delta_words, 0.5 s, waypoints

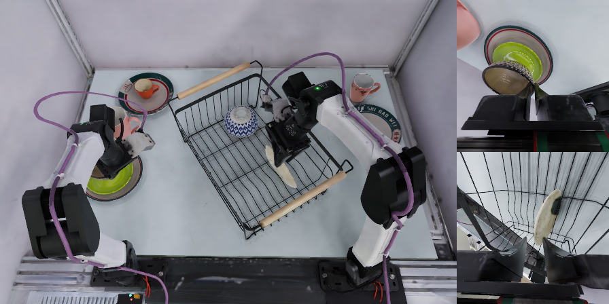R 128 807 453, -40 92 0, 78 34 53, 35. L -351 866 443, -1 98 19, 62 16 -77, 6. Camera 958, -2 86 51, 100 2 0

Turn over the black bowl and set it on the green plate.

R left 9 down 14 away 3 tipaway 1 cw 1 close 1 L right 3 down 28 near 3 tipnear 1 close 6
